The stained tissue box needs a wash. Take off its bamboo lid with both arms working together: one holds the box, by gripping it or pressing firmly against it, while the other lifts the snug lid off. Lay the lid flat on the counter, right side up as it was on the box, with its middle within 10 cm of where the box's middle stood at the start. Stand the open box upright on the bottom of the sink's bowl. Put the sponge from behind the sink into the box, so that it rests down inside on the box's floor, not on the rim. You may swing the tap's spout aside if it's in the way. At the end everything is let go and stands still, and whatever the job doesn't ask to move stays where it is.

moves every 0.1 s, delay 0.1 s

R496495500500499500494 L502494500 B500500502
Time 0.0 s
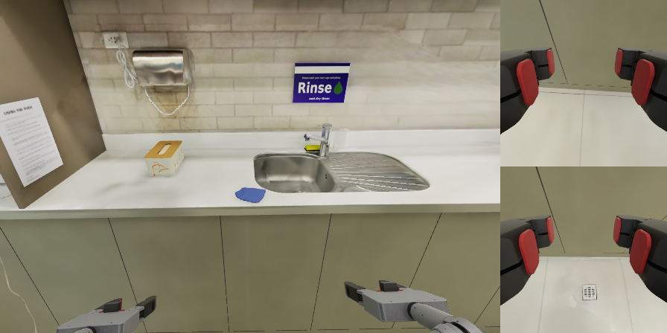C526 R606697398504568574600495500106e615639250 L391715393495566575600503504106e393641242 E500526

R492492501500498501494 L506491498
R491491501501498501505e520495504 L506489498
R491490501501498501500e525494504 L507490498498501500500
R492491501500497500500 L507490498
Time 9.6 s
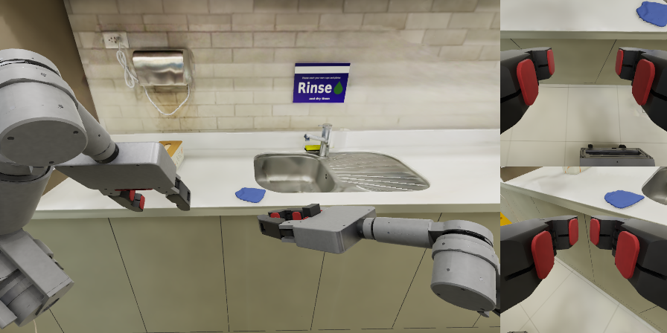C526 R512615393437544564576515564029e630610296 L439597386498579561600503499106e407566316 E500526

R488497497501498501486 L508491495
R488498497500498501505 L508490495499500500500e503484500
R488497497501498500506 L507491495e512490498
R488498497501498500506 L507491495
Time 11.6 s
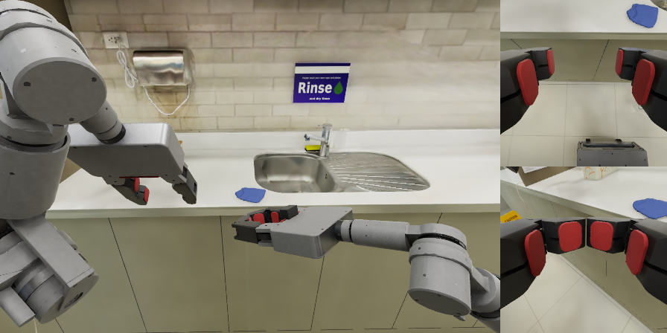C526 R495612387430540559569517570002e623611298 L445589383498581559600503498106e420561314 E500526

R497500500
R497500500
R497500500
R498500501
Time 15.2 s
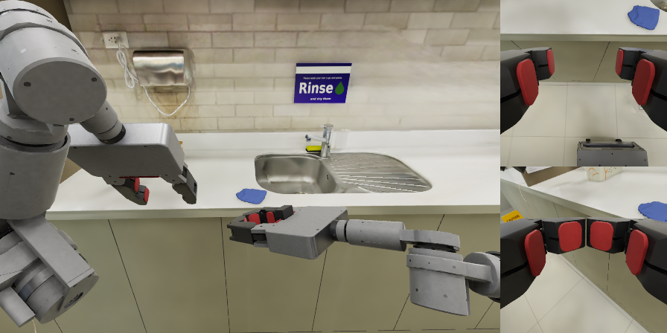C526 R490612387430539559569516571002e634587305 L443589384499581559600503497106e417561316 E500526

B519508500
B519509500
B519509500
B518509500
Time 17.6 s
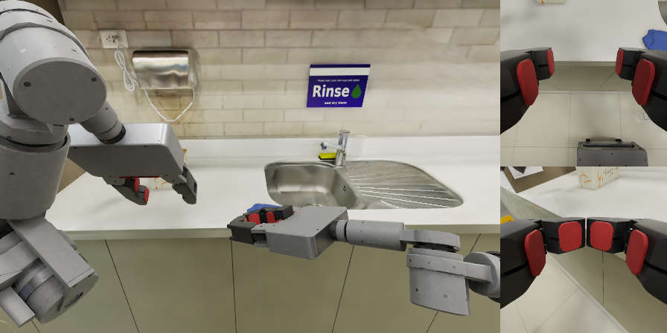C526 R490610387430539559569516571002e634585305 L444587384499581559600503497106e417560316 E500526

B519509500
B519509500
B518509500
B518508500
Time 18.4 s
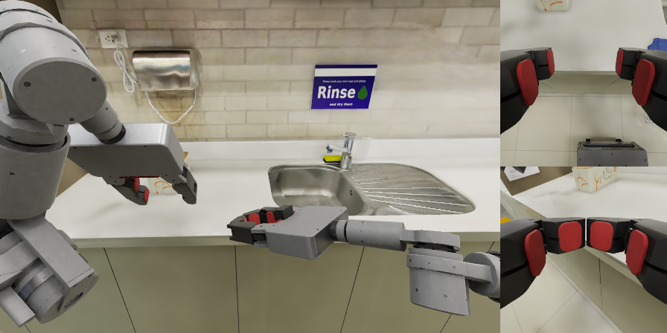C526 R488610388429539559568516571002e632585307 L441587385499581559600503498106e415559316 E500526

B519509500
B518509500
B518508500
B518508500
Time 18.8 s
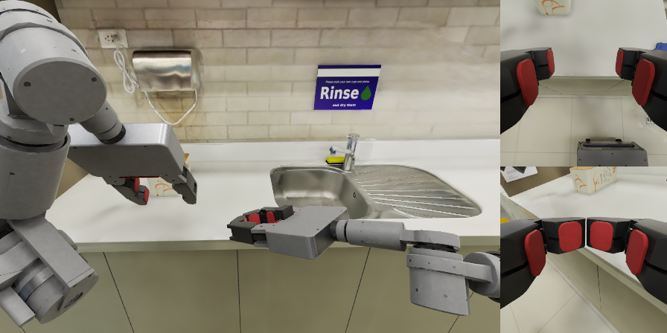C526 R495612384429539558568516572002e640587304 L448589380498581559600503499106e423561311 E500526

B518508500
B519509500
B519509500
B519509500
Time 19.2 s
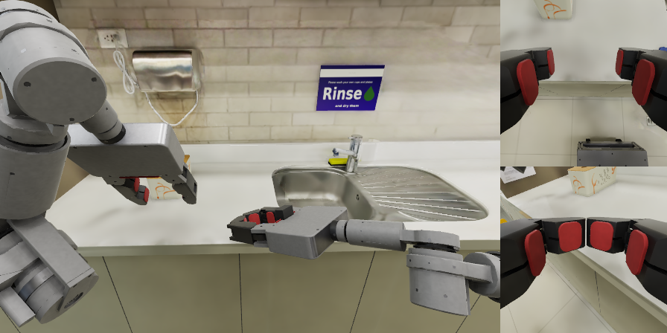C526 R491610390429539559568516571002e635585308 L445587386499581559600503498106e419559317 E500526

B519509500
B518508500
B518508500
B518508500
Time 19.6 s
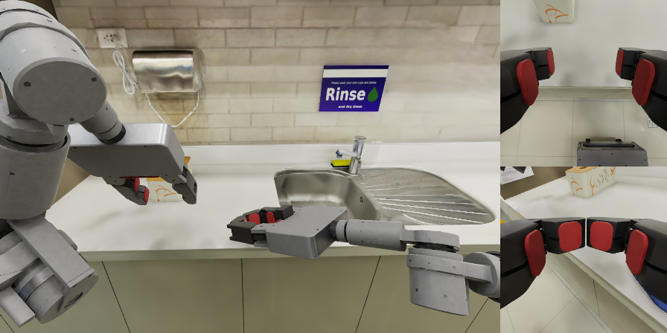C527 R491612386430539559568516571002e635587304 L444589383499581559600503497106e418561314 E500526

B518509500
B519509500
B519509500
B519509500
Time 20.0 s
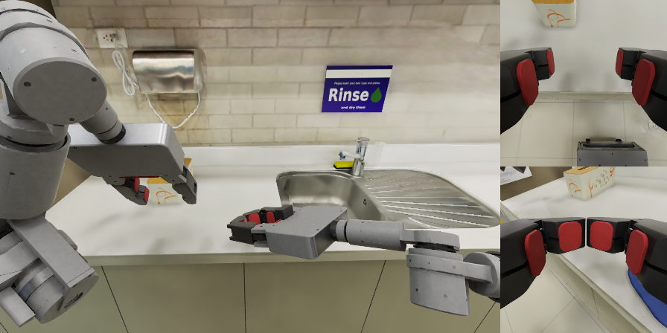C526 R491610388429539558568516572002e635585308 L444587384498581559600503498106e419559316 E500526

B519508500
B519508500
B519508500
B518509500
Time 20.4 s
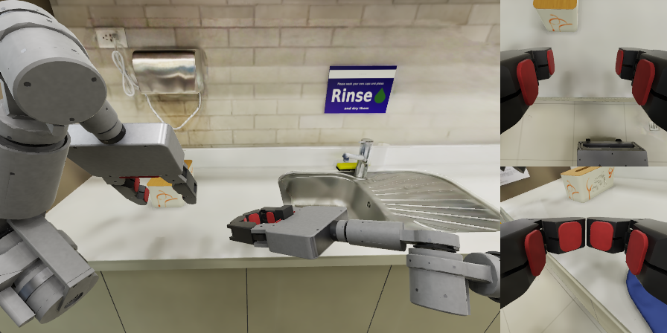C526 R492613383429539559568516571002e636588301 L446590380499581559600503497106e419562311 E500526

B518509500
B518509500
B519509500
B519508500
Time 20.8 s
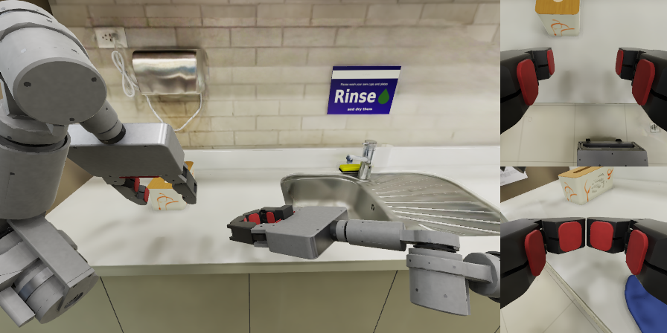C526 R487616388429539559568516571002e631591307 L441593385499581559600503498106e415565317 E500526

B519508500
B519508500
B518509500
B518509500
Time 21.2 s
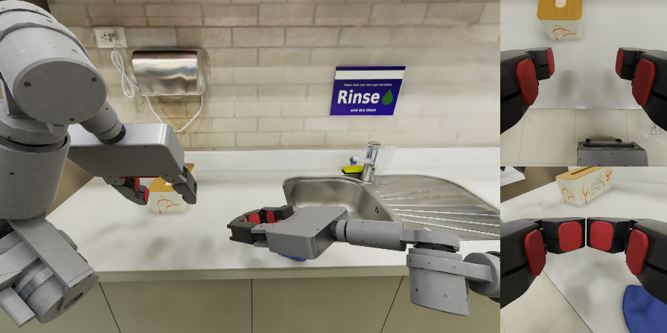C526 R494612386429539559568516571002e638587304 L447589382499581559600503498106e421562314 E500526

B518509500
B519509500
B519508500
B519508500
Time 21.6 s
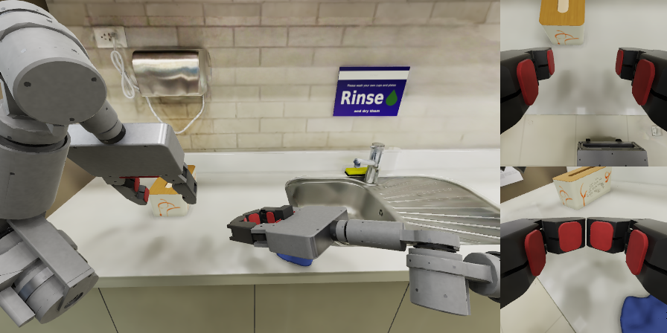C526 R492610385429539559568516571002e636585304 L445587382499581559600503498106e419559314 E500526

B519508500
B518509500
B518509500
B518509500
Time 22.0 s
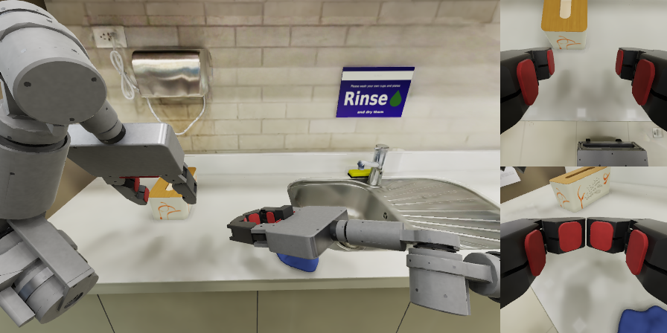C526 R490611387428539557567516573002e636586308 L444588383498581559600503500106e419561313 E500526

B519509500
B519508500
B519508500
B519508500
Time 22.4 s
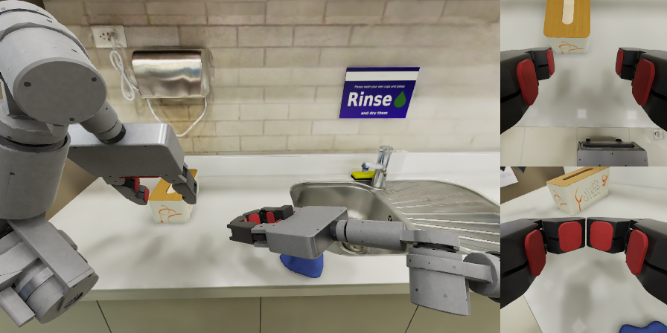C527 R493612389429539559568516571002e636587308 L446589386499581559600503498106e420561318 E500526

B518509500
B518509500
B518509500
B518509500
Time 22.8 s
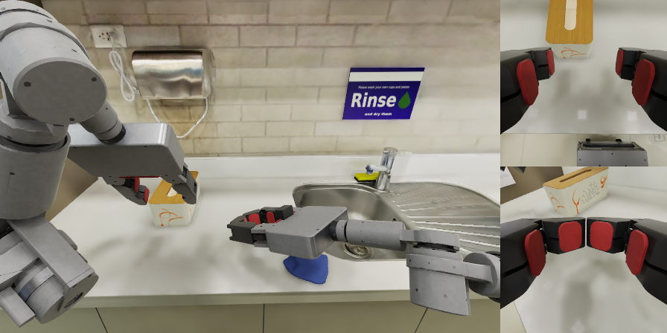C526 R492610387429539558568516572002e637585307 L445587383498581559600503499106e420560315 E500526

B519508500
B519508500
B519508500
B519509500
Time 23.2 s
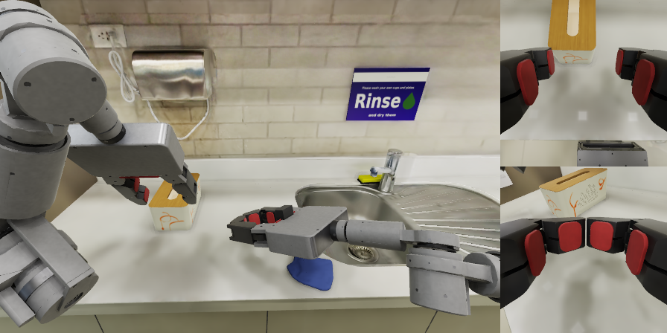C526 R495613386429539559568516571002e640588305 L449590382499581559600503498106e423563313 E500526

B519509500
B518509500
B518509500
B518509500
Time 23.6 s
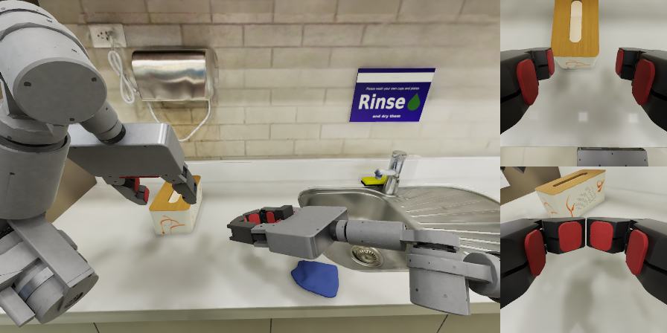C527 R491615387429539558568516572002e635589306 L444592383498581559600503498106e418564315 E500526

B518508500
B519508500
B519508500
B519509500
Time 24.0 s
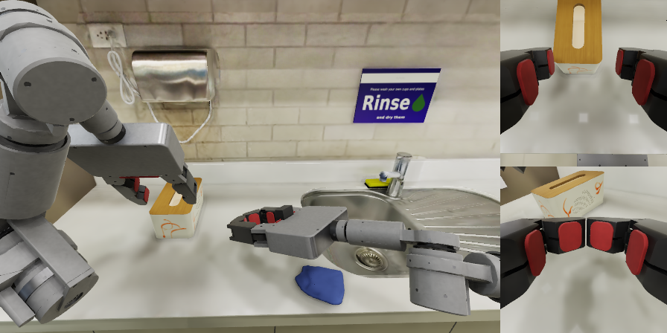C526 R490611385429539559568516571002e634586304 L443588381499581559600503498106e417560313 E500526

B519509500
B519509500
B519509500
B518508500
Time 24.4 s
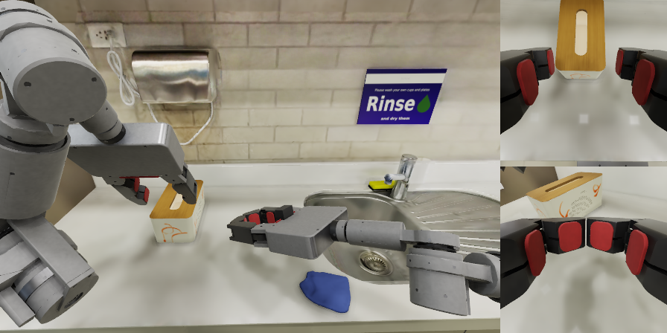C526 R491611385428539557567516573002e637586307 L445588381497581559600503500106e420560312 E500526

B518508500
B518508500
B518509500
B519509500
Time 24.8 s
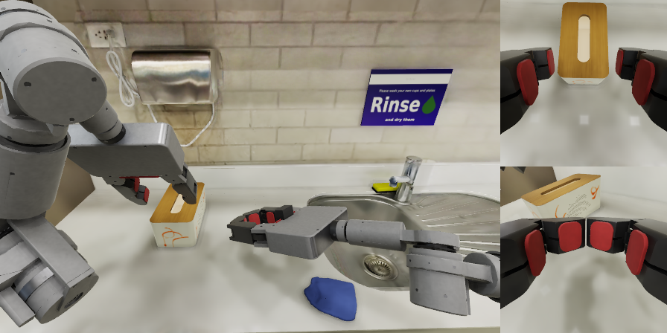C526 R491608386430539559569516571002e634583303 L444585383499581559600503497106e418557315 E500526

B519509500
B519509500
B519508500
B519508500
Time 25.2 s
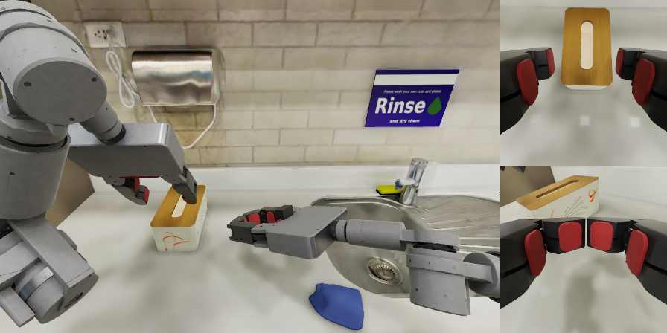C526 R491612386429539559568516571002e635587305 L444589383499581559600503498106e418562314 E500526

B518508500
B518509500
B518509500
B518509500
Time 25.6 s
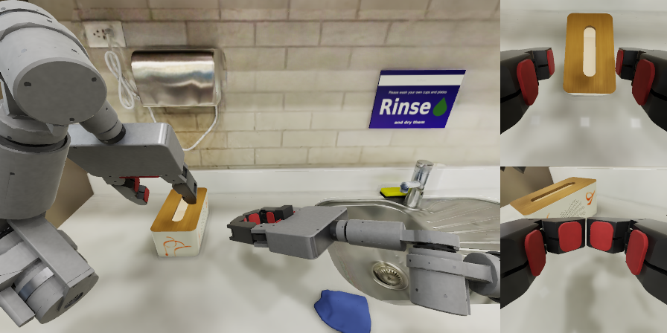C527 R489607386429539559568516571002e633582305 L442584383499581559600503498106e416557314 E500526

B519509500
B519508500
B519508500
B519508500
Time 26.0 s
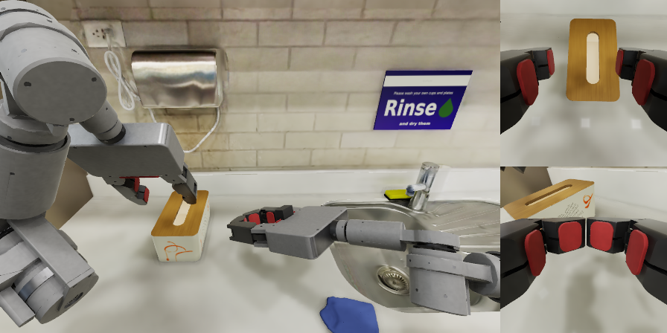C526 R491611386429539558568516572002e636586305 L444588382498581559600503498106e419560313 E500526

B519509500
B514507500
B509505500
B505503500
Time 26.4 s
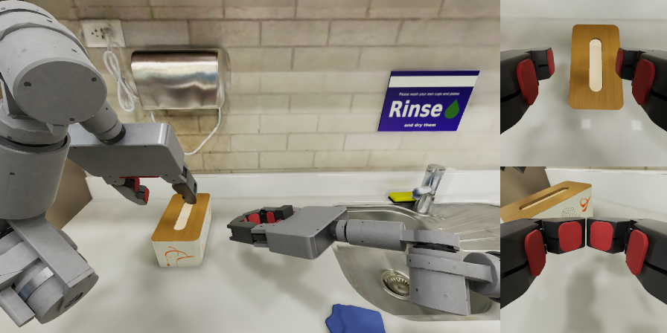C526 R490613386429539559568516571002e634588304 L444590383499581559600503498106e418562314 E500526

hold
hold
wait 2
R495503501 L499504502498501500487
R491507503502499500500 L498507505497501501487
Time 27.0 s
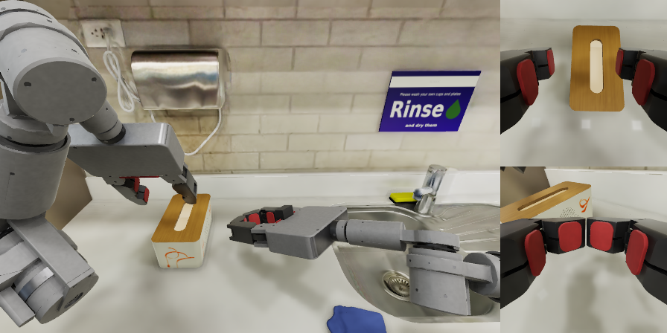C526 R490613386429539559568516571002e634588304 L444590382499581559600503497096e418562314 E500526

R490509503e489525495 L498508506497500500508
R493506501e489525495 L498505504498500500509
R493506501501499501500 L498505504498500500485
R492507502502498501500 L498507504497500500490
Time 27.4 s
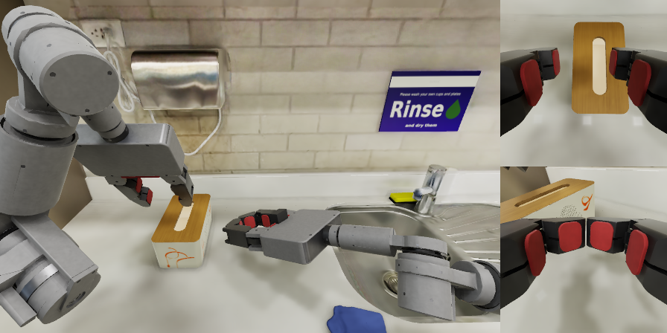C526 R487615387429538559568515572002e630595303 L442593384499583555600504497081e419562313 E500526

R492507503 L498507504497500500512
R492506502e487518496 L499505504498500500507
R493505502501499500500e487520494 L499505504498500500486
R493506501 L499505504498500500493
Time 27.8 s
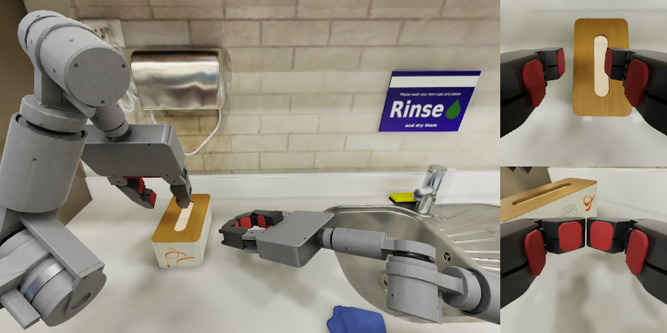C526 R484618388427536559566513574002e627600302 L442596386499585552600504497061e421563313 E500526

R493506501501499500500 L499504504498500500515
R494504501 L499504503
R495503501501499500500 L499504502
R496503501e492510494 L499503502498500500513
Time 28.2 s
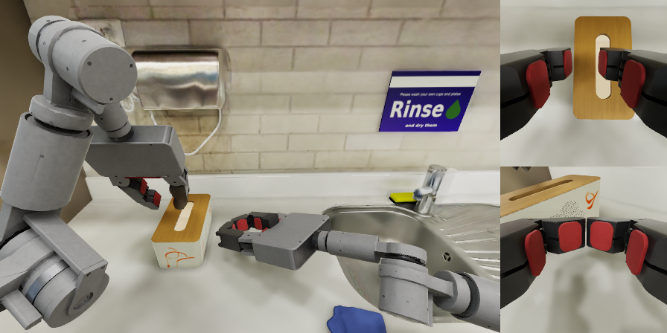C526 R481620389427535558565513575002e624604301 L441598387499586550600504496064e422563312 E500526

R497503501e492511493 L499502502
R496503500501500500500 L500501502499501500488
R497502501 L500502502
R497502501 L499502502499500500519
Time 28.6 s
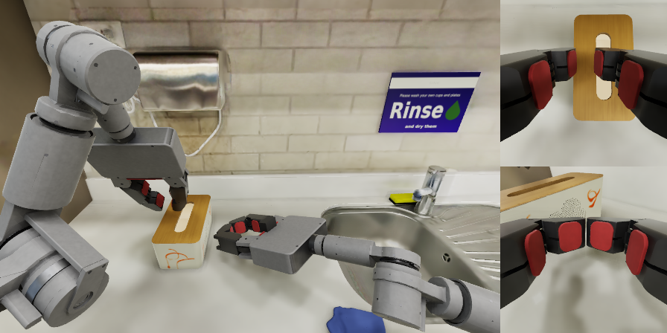C526 R480623389427535558565512575002e622608299 L441600388499587549600503496050e422563312 E500526

R497502500 L499502502
R497502500500499500500 L499502502
R497502501 L500501502499500500511
R497502501e495504496 L499502501
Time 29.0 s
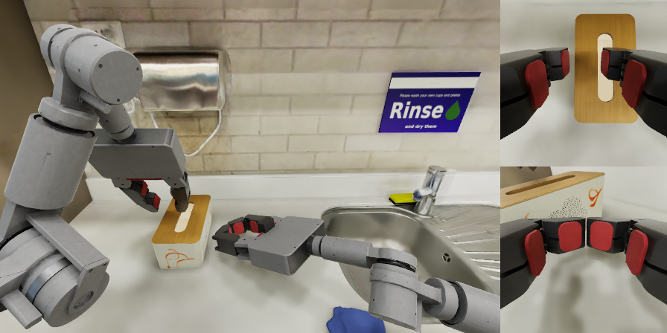C526 R479623389426535558565512575002e621608299 L441601389499588548600503496062e422563312 E500526

R498501502501499500500e495505495 L500502501498500500500e496496501
R497502500 L500501502498500500511e498496501
R497502500 L500501502499500500508
R497502501 L499502502
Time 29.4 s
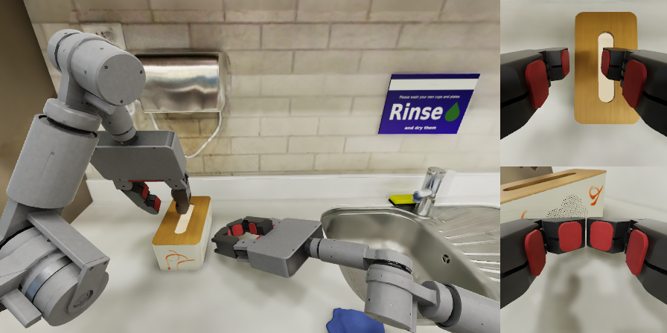C527 R477624390425534557563511577002e620609299 L440601389499589546600503497060e422562312 E500526

R497501501
L500500500499500500509
L500500500499500500507
hold
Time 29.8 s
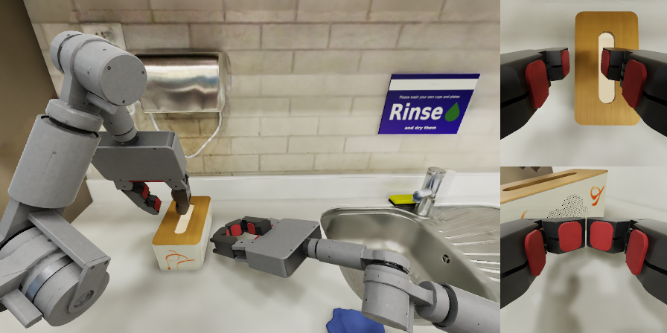C527 R477624390425534557563511577002e620609299 L440602389499589545600503497057e423562312 E500526

L500499500500500500506
L500499500500500500513
hold
hold
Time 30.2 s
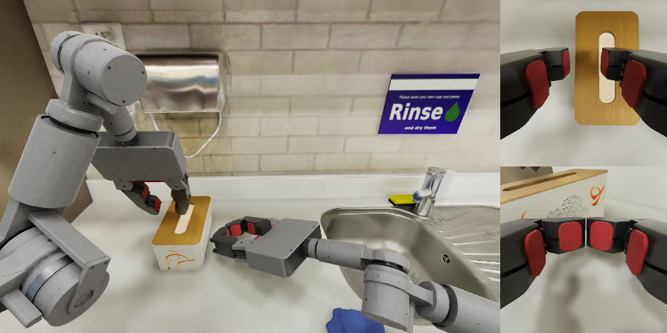C527 R477624390425534557563511577002e620609299 L440602389498589545600503497054e423562312 E500526

L500500500500500500509
L500499501500500500510
hold
hold
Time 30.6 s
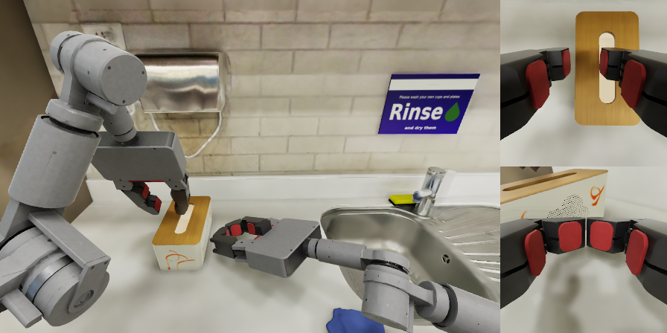C527 R477624390425534557563511577002e620609299 L440602390498589545600503497051e423562312 E500526

L500500500499500500511
L500500500500500500508
hold
L500499500500500500506
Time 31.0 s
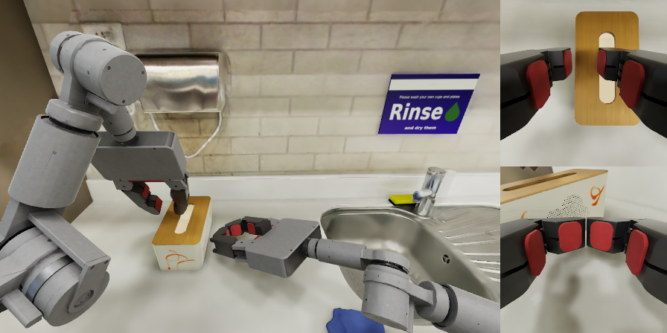C527 R477624390425534557563511577002e620609299 L440602390499589545600503497048e423562312 E500526

L500499500499500500515
hold
hold
L500500500499500500512
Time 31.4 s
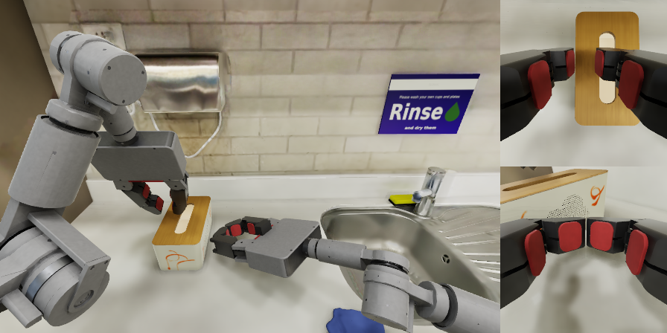C527 R477624390425534557563511577002e620609299 L440602390498589546600503497050e423562312 E500526

L500500500499500500508
hold
hold
L500499500500500500509
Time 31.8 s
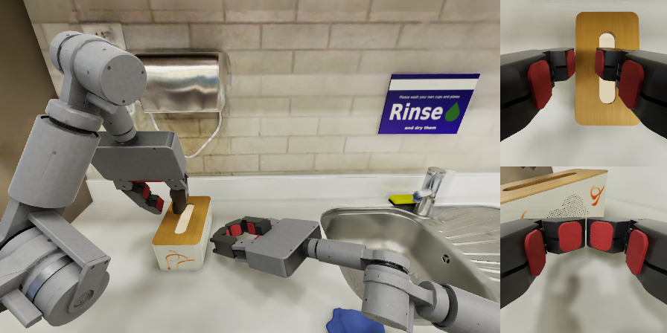C527 R477624390425534557563511577002e620609299 L440602390499589546600503497052e423562312 E500526

L500499500500500500505
hold
L500500500500500500507
L500500500500500500511
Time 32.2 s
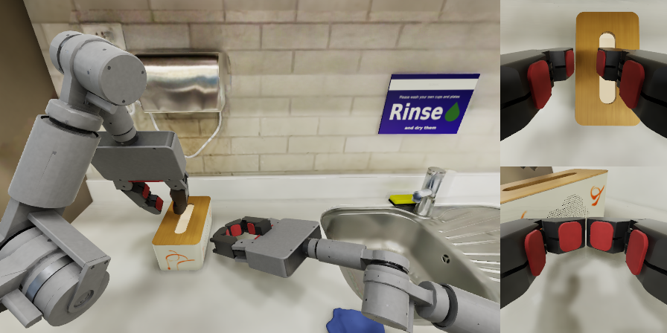C527 R477624390425534557563511577002e620609299 L440602390498589546600503497055e423562312 E500526

hold
hold
L500499500500500500512
L500499500500500500507
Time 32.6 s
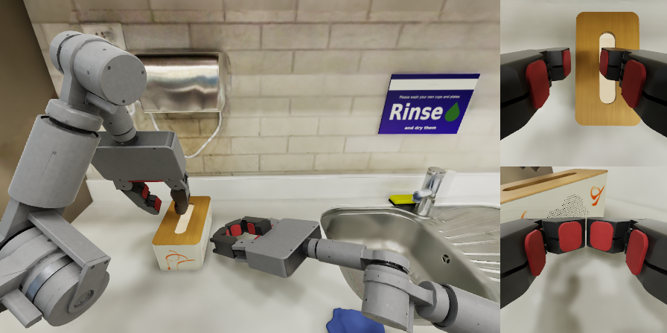C527 R477624390425534557563511577002e620609299 L440602390498589546600503497060e423562312 E500526

hold
L500500500500500500505
L500500500500500500512
hold
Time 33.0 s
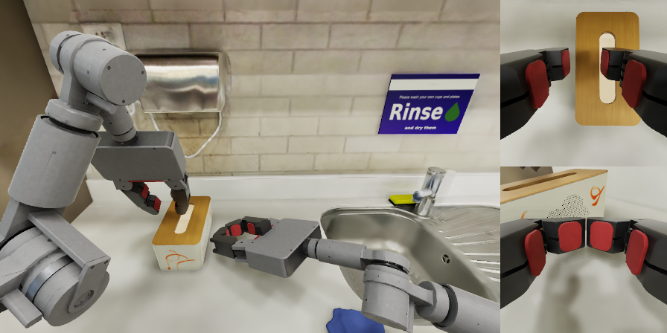C527 R477624390425534557563511577002e620609299 L440602390498589546600503497061e423562312 E500526

hold
L500500500499500500506
L500500500500500500514
hold
